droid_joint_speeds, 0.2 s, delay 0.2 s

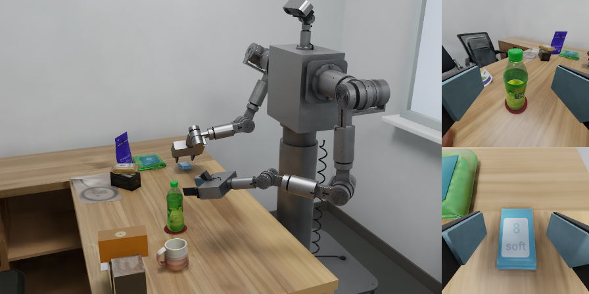R joints 118 -94 -80 -54 129 -79 -89, 367 -541 51, 1 -66 -75, -100 -2 0, 74. L joints -88 -87 135 -97 5 18 -6, 498 104 196, 70 -66 -26, -69 -73 0, 82. Torso joints 54. Base. Camera 892 1579 908, -30 -89 -34, -95 32 0

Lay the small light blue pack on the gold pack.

[0.03, 0.04, -0.10, 0.39, -0.10, 0.15, 0.36, 0.11, 0.00, 0.00, 0.00, 0.00, 0.00, 0.00, 0.00, 0.00, 0.000, 0.000, 0.000, 0.00]
